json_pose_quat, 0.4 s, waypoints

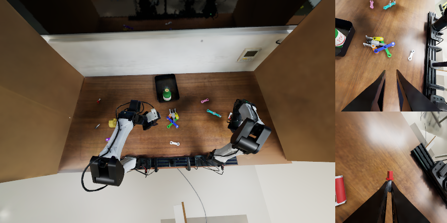R 183 -432 90, -47 -19 -86, -73 62 27, 8. L 245 104 165, 6 -64 -77, -95 -27 14, 22. Camera 28 26 910, 37 0 -93, -4 -100 -1
{"right": {"position": [0.183, -0.432, 0.090], "rotation": [0.264, 0.433, -0.862, -0.023], "gripper": 0.008}, "left": {"position": [0.245, 0.104, 0.165], "rotation": [0.256, 0.763, -0.549, 0.225], "gripper": 0.022}}

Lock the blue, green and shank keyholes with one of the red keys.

{"right": {"position": [0.183, -0.381, 0.098], "rotation": [0.174, 0.590, -0.788, -0.033], "gripper": 0.000}, "left": {"position": [0.174, 0.132, 0.209], "rotation": [0.289, 0.799, -0.459, 0.259], "gripper": 0.023}}
